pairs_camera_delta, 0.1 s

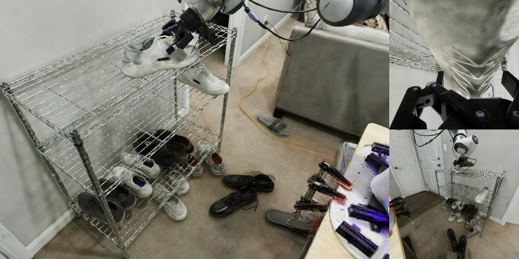R -118 -295 934, -75 65 9, 46 62 -63, 88. Camera 647, 2 -73 -69

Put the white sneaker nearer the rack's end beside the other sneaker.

position x=-7 y=-1 z=+2 rotation rx=-1.1 ry=+1.5 rz=+1.3
